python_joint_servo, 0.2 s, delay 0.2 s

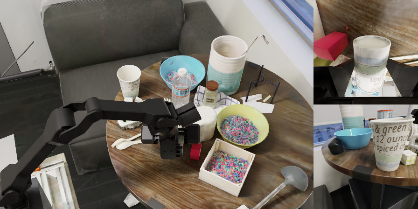R joints -5 134 109 -47 -17 116, 524 2 37, 32 26 -91, -85 50 -16, 69. Camera 202 -591 989, 26 60 -76, 92 -40 0
arm.servo_j([-0.093, 2.343, 1.898, -0.820, -0.290, 2.021])
arm.gripper.move(0.069)

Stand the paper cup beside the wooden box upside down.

arm.servo_j([-0.093, 2.335, 1.919, -0.849, -0.290, 2.021])
arm.gripper.move(0.067)
